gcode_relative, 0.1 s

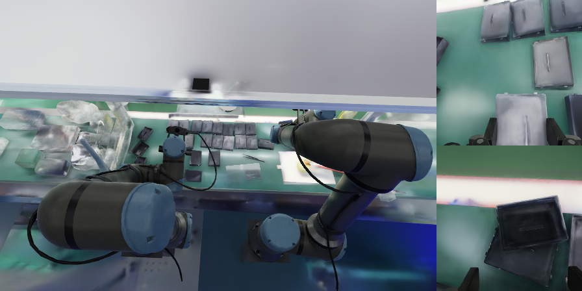R 517 -391 43, 33 14 -93, 12 -99 -11, 87. L 364 161 74, 43 16 -89, 0 -98 -17, 54. Camera -135 -45 1023, 49 1 -87, 4 -100 1

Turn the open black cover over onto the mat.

T1 G91 G1 X6.9 Y-2.2 Z-0.1 A-1.9 B-1.2 C1.5 S87.6
T2 G91 G1 X0.0 Y0.0 Z0.0 A0.0 B0.0 C0.0 S43.3
